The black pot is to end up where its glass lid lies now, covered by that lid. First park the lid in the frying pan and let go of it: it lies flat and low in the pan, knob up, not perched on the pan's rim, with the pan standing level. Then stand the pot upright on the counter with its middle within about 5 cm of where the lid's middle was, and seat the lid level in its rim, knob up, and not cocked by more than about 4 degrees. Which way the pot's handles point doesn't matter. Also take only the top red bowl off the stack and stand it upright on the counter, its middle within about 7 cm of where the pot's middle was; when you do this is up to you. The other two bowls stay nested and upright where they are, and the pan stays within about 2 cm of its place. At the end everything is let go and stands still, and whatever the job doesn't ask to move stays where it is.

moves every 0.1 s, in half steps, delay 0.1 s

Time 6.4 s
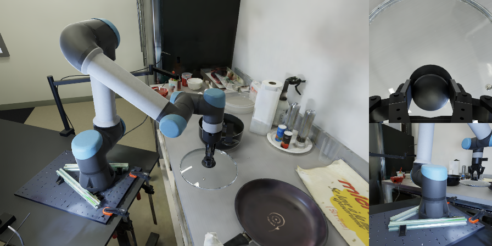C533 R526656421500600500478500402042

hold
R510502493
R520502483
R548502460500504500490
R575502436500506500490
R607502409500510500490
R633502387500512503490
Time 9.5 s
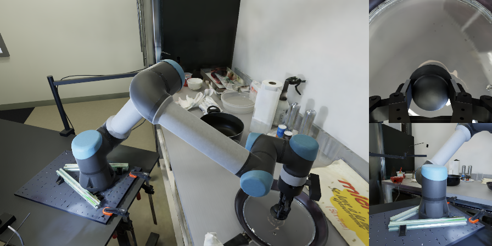C533 R586672373500600500461500408042

R497504497
hold
hold
hold
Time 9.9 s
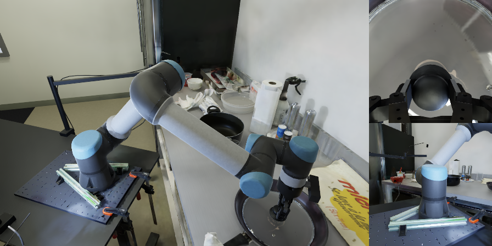C533 R585673372500600500460500408042

hold
R501498501500500500522
R501498501500500500522
R501498501500500500522
R501498501500500500522
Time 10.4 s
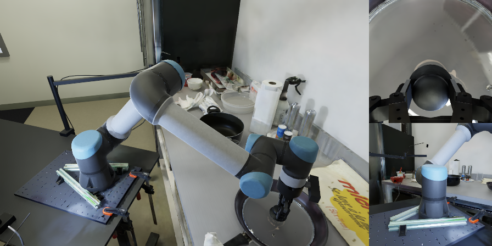C533 R585673372500600500460500408048

R501486501500500500516
R501474501
R492450517
R484426533501502499500
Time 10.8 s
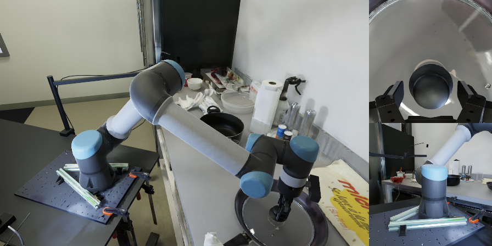C533 R585671372499600500460500408064

R463418574501504499500
R445416609501508499500
R422428649500510500494
R408438677500514500494
